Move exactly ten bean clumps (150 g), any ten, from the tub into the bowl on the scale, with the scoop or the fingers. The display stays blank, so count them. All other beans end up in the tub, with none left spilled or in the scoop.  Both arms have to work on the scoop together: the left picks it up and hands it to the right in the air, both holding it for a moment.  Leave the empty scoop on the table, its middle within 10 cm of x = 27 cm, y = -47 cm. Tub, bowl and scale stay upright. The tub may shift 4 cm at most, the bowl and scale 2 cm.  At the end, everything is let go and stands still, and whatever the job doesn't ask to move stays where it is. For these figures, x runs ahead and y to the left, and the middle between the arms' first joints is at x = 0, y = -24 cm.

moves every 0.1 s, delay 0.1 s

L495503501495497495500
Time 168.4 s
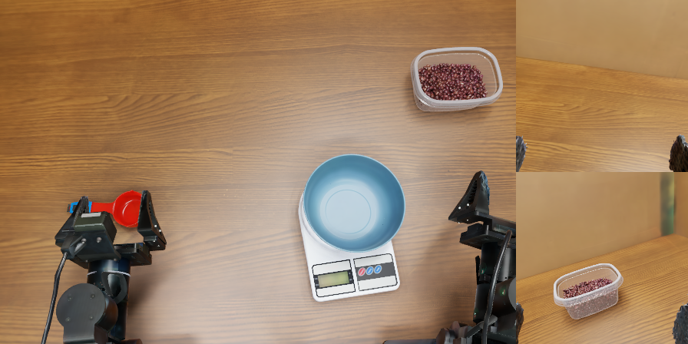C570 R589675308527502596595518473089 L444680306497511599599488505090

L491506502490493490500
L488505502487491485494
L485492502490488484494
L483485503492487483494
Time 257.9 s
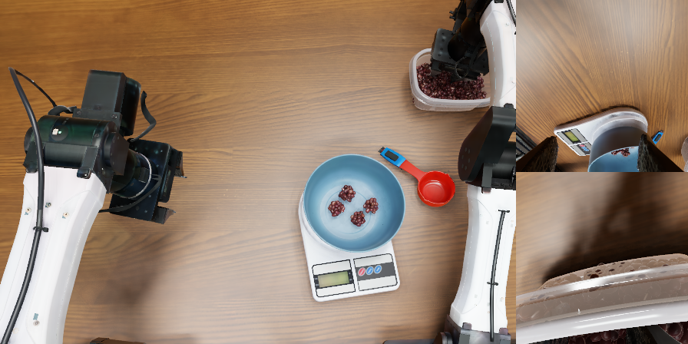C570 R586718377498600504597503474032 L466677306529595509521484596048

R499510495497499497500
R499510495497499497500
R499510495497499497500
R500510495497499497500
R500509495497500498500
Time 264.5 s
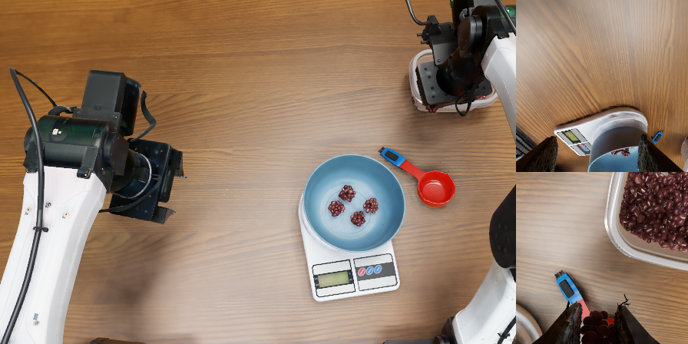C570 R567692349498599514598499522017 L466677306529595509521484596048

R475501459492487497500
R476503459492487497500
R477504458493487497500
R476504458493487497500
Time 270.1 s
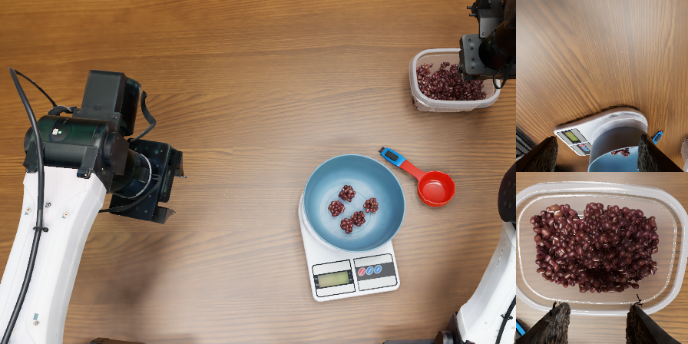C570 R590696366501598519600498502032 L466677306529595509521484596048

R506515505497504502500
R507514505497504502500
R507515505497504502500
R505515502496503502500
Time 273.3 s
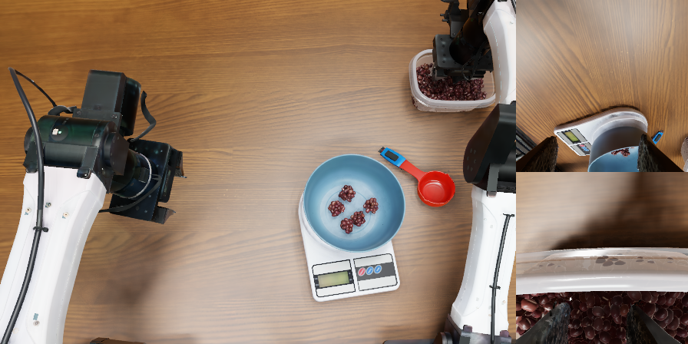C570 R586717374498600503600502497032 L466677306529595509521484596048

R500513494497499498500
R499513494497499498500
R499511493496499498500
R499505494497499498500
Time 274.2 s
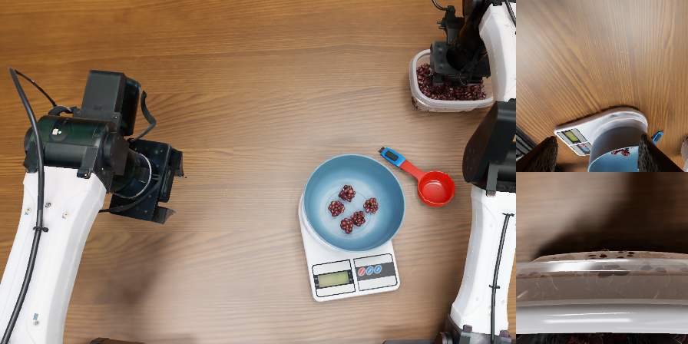C570 R586721373499600500600501497032 L466677306529595509521484596048

R498500498
R498500498
R498499499
R498499499
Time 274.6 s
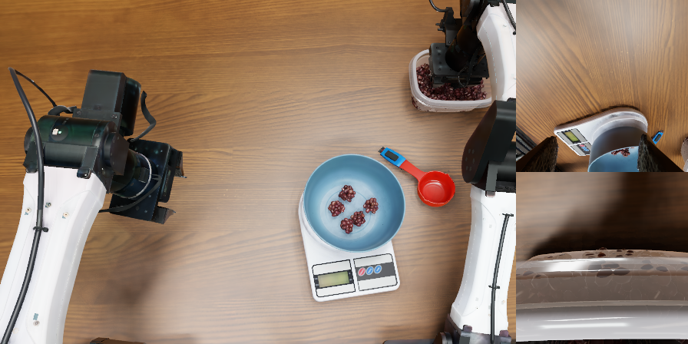C570 R586721373501600500600499498032 L466677306529595509521484596048

hold
hold
R499499500500500501488
R499500500500500501488
R498500500500500501483
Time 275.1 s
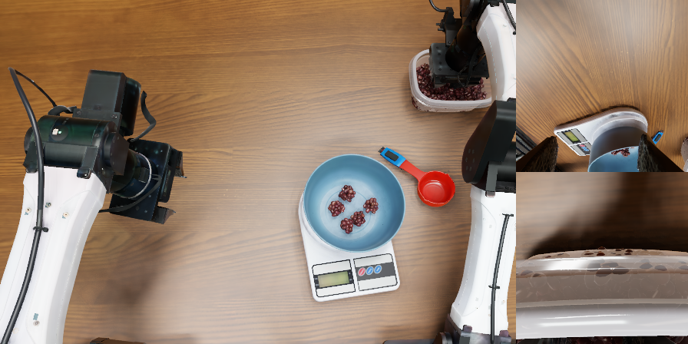C570 R587721373502600500600498498021 L466677306529595509521484596048

R496501500500500502489
R496501500500500502490
R496501500500500502491
R497489504503500502491
R497477508505500502490
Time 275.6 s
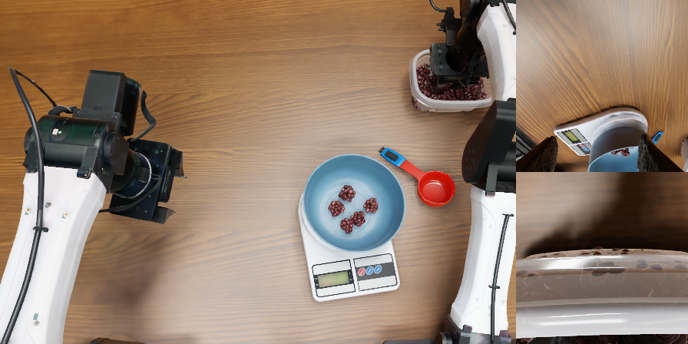C570 R587721373502600500600498498020 L466677306529595509521484596048

R497466509508500501490
R499456513512500500490
R501450507514500498490
R502445499515501497490
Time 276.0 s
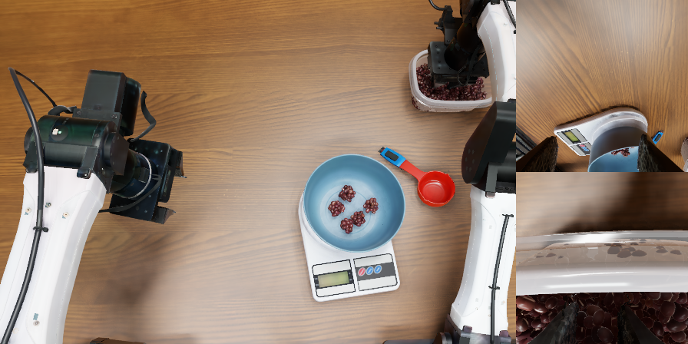C570 R584716372498600502600502498020 L466677306529595509521484596048

R501447490514501497490
R500452485513501497490
R502466490510501496490
R505476498507501496490
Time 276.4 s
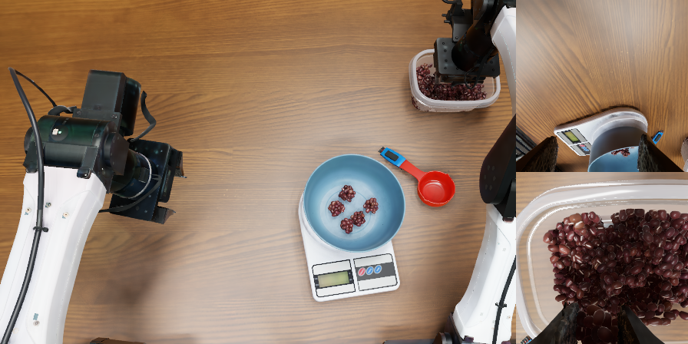C570 R582704366497599512600503499020 L466677306529595509521484596048

R508484504505501496490
R509487505504501496490
R509487505505501496490
R509487506505501496490
R509487505504501496490
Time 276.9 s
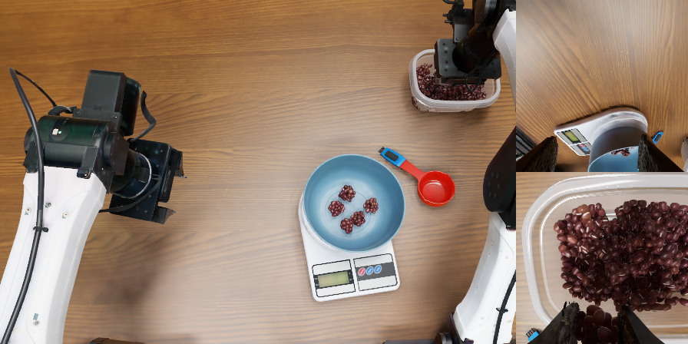C570 R581704367497599514600503499020 L466677306529595509521484596048

R508488504503501497490
R506490504503501497490
R504492504503501498490
R503493503
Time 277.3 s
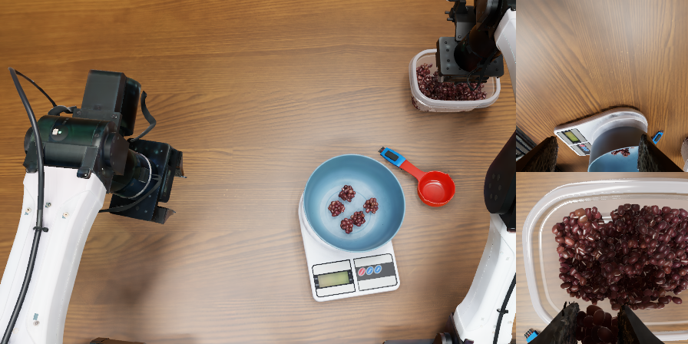C570 R582702367499599515600501498020 L466677306529595509521484596048

R502496503
R501499502
hold
hold
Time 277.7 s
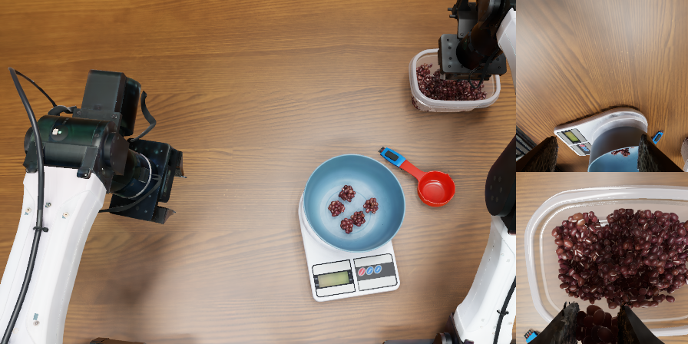C570 R583700368500599517600500498020 L466677306529595509521484596048

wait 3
R492498490499497500490
R484495479498494500490
R477493468496491500490
R472493465496489499490
R470496464495488499490
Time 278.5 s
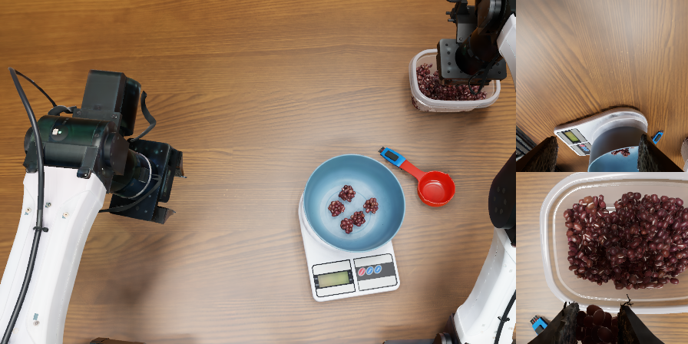C570 R578696361500599517600500502020 L466677306529595509521484596048

R471500462494487499490
R473501462494488499490
R473500461494488499490
R473500461494488498490
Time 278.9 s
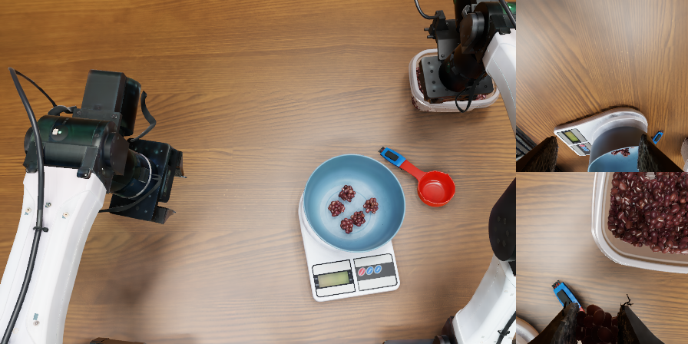C570 R569693351499599515599500512020 L466677306529595509521484596048

R474500460494487498490
R474501459493487498490
R475502459492487498490
R475504459492487498490
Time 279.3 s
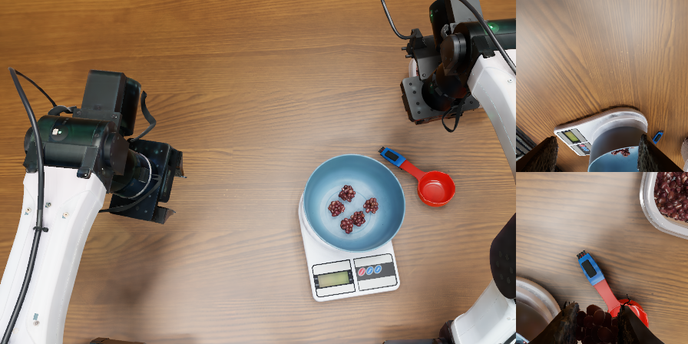C570 R561689341498599513597499523020 L466677306529595509521484596048

R476505459492486498490
R476506458492485498490
R476507458492484498490
R476509458491483497490
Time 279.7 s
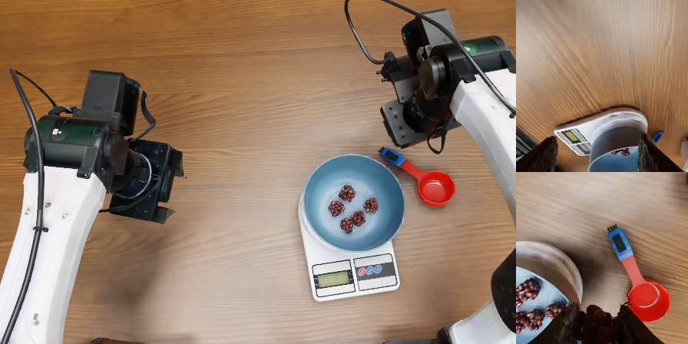C570 R552688330498600510593499536020 L466677306529595509521484596048

R476510457491483497490
R479518460491483497490
R482526463492484497490
R489537471493489497490
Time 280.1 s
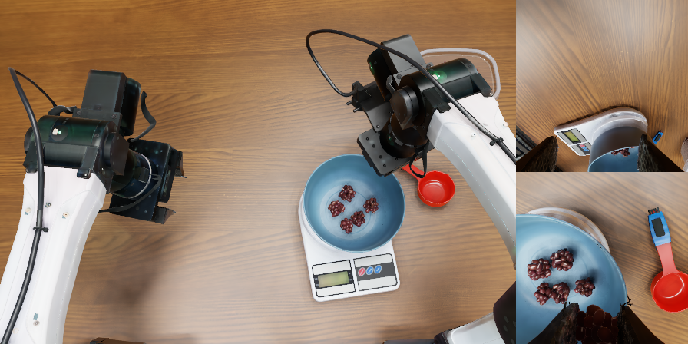C570 R544690320498600505586499551020 L466677306529595509521484596048

R494544479494493498490
R499547482494496498490
R500548483494497497490
R501537484493497497490
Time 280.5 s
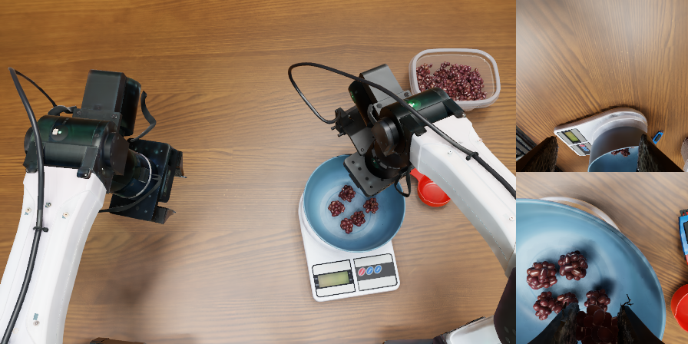C570 R541701318497600506584499554020 L466677306529595509521484596048

R503526484492498497490
R503520486493498497490
R503519487493498497490
R503519487493498497490
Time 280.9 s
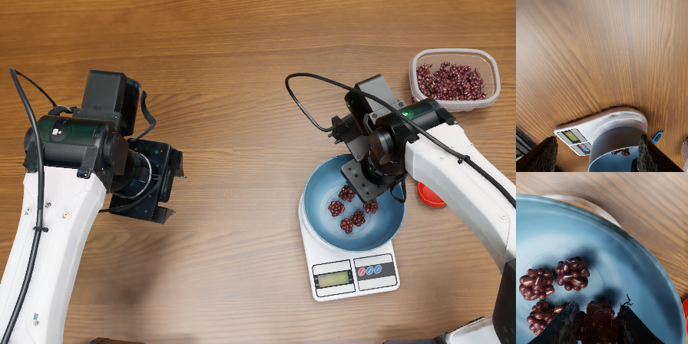C570 R541703317497600506584499555020 L466677306529595509521484596048

R503519487493498497490
R502512489494499498514
R501506491496499498513
R502492493496499498508
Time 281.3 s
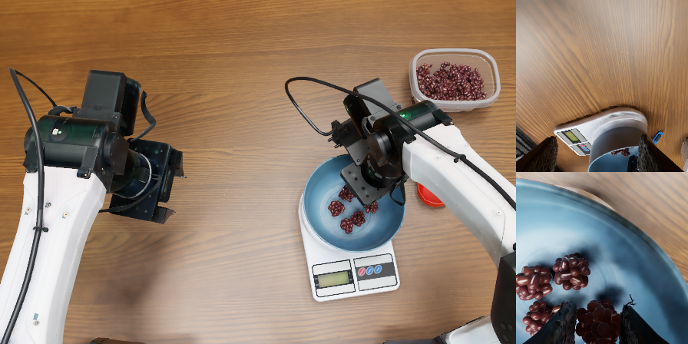C570 R541705316498600503584500555032 L466677306529595509521484596048

R503479494496498498500
R503467504
R504461512
R511469521504504501500
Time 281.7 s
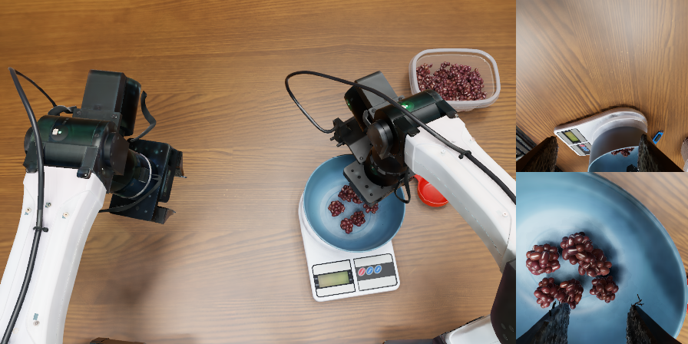C570 R542697315500600499583500555032 L466677306529595509521484596048

R519478528505510502500
R526490531504514501500
R527498531502515501500
R528506530501514500500
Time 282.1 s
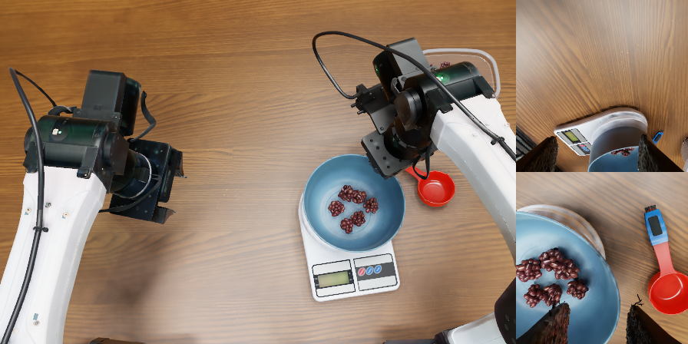C570 R550690325498600506590499544032 L466677306529595509521484596048

R528508531501514500500
R529508532501513501500
R529508533501512501500
R530509532501510501500
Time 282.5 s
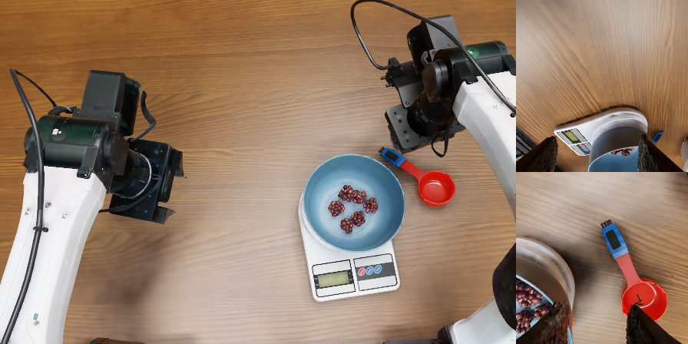C570 R560692335499600509596498530032 L466677306529595509521484596048

R529510531501509501500
R530510530501508501500
R530511530501508501500
R530511530501508501500
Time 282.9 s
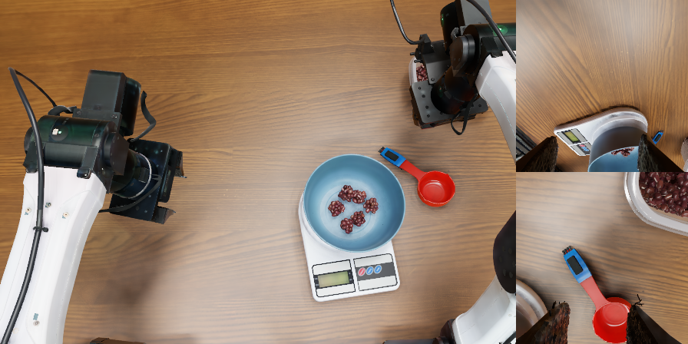C570 R570694345500599512598498518032 L466677306529595509521484596048

R530511529501507502500
R530512529501507502500
R530512530501507502500
R527513528500506502500
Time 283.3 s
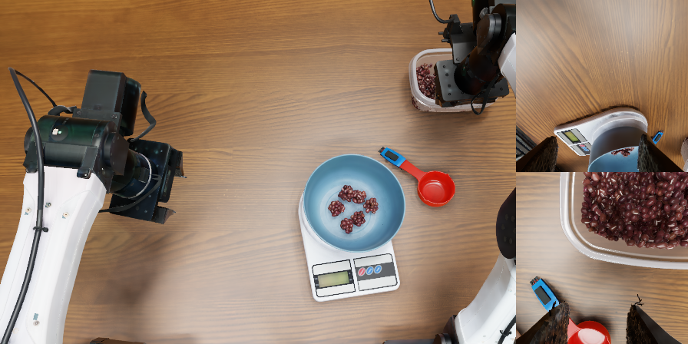C570 R581695355501599515600498508032 L466677306529595509521484596048

R523512524500505502500
R518512518499504502500
R510510510498503503500
R508510508498502503500
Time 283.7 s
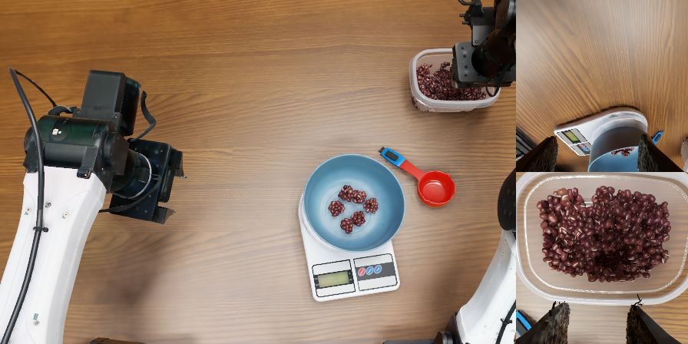C570 R588697363502598518600497503032 L466677306529595509521484596048

R508510507498502503500
R508510508498502503500
R507511506498502503500
R506511506498502503500
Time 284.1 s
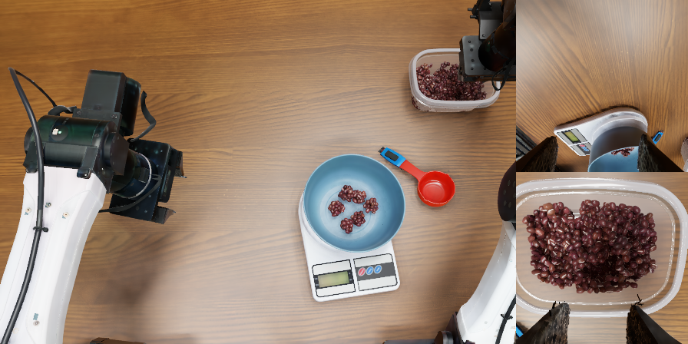C570 R591697365503598518600497500032 L466677306529595509521484596048

R505511505498502503500
R506511505498502503500
R506511505498503503500
R503511503498502503500
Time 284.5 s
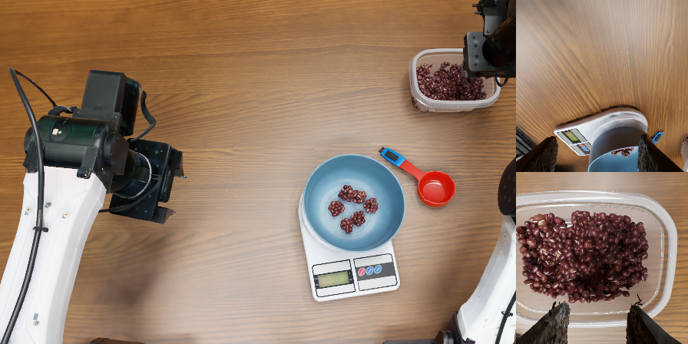C570 R593697368503598519600497499032 L466677306529595509521484596048

R501511501497501503500
R499510500497501503500
R499510500497501503500
R499510499497501503500
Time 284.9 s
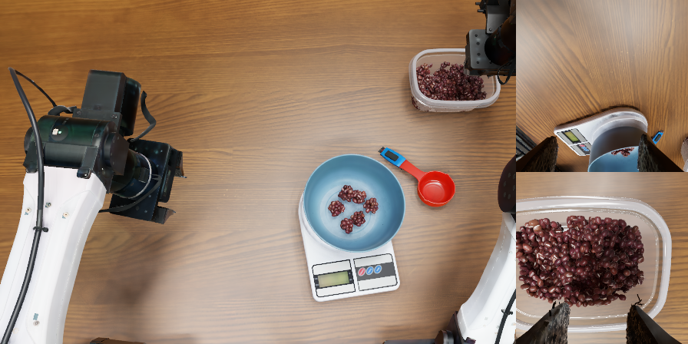C570 R594697368503598519600498498032 L466677306529595509521484596048

R499510499498501503500
R499509499498501502500
R500506499
R500504499
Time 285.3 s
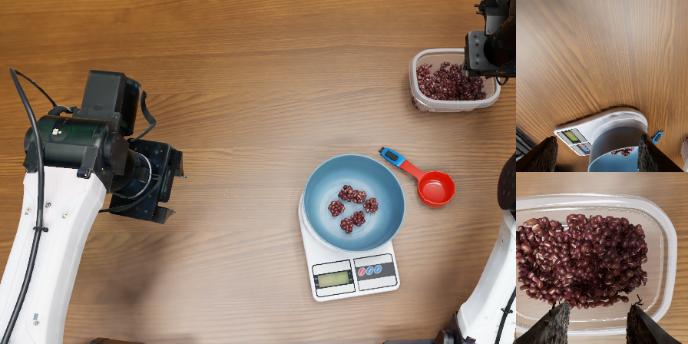C570 R593699368501599517600499497032 L466677306529595509521484596048

R500502499
hold
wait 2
R491511503497499500500
R483522507494499500500
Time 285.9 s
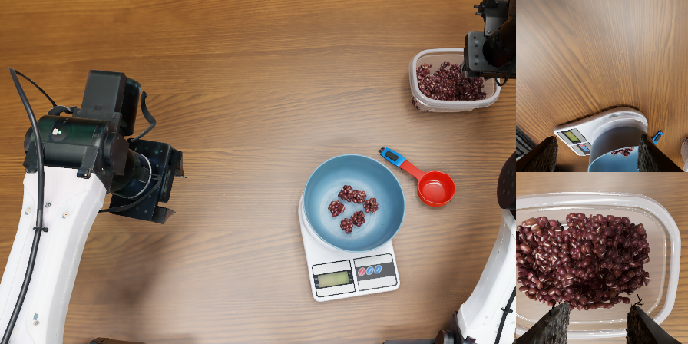C570 R593700368501599517600500497032 L466677306529595509521484596048

R476530511492499500500
R472530512493499499500
R478518511496499498500
R489511506498500498500
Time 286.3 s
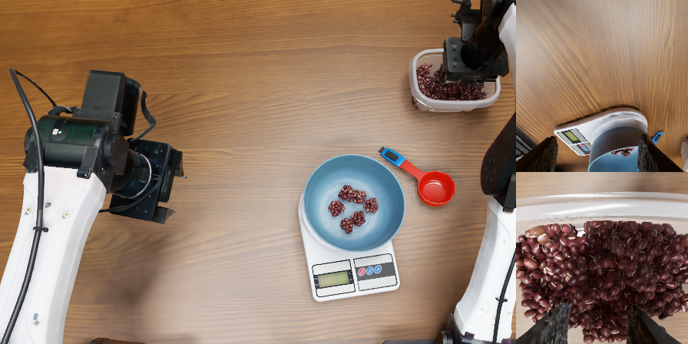C570 R586711371498600507600502498032 L466677306529595509521484596048

R497509503498500498500
R500511500497500498500
R500514499497499498500
R500512498497499498500
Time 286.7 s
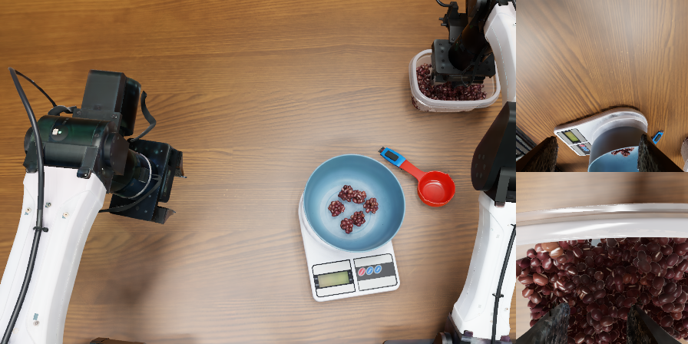C570 R584715371498600504600502498032 L466677306529595509521484596048

R500510497497499498500
R500509496497499498500
R500510495497499498500
R500511495497499498500
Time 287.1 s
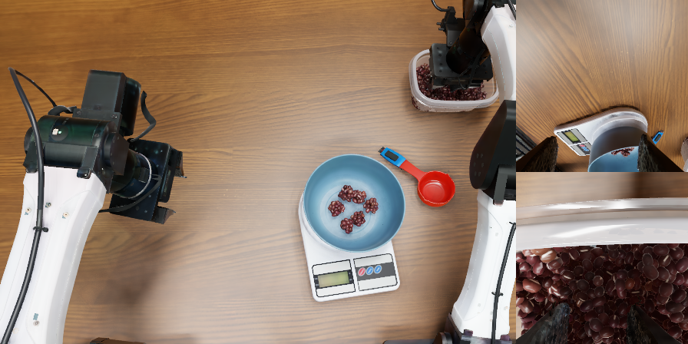C570 R584717370498600503600502497032 L466677306529595509521484596048

R500514493496499498500
R499514493496499498500
R500514493496499498500
R500513493496499498500
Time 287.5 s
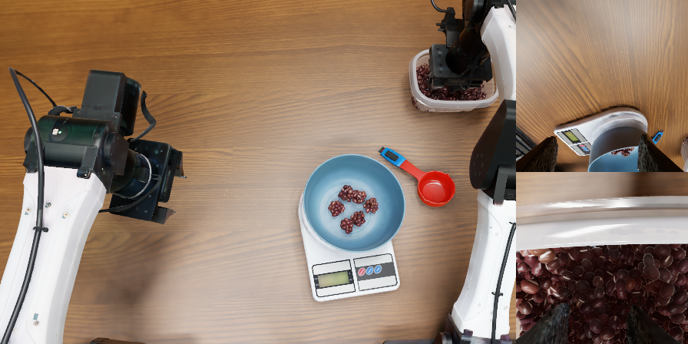C570 R584717370498600503600502497032 L466677306529595509521484596048

R500512493496499498500
R500512494496499498500
R500512494496499498500
R500512494497499498500
R501511494497499498500
R502508495497500498500
R502501499
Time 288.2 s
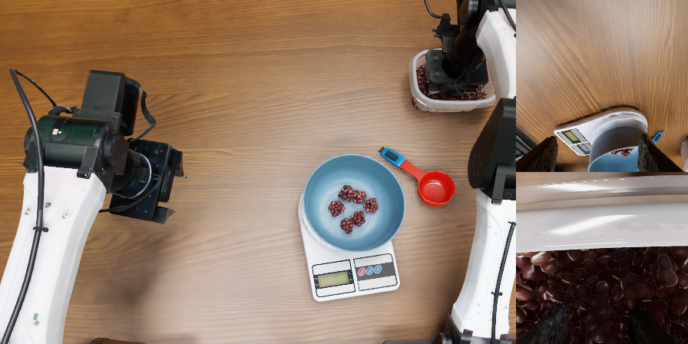C570 R584720369498600500600502498032 L466677306529595509521484596048

R502500499
hold
hold
hold
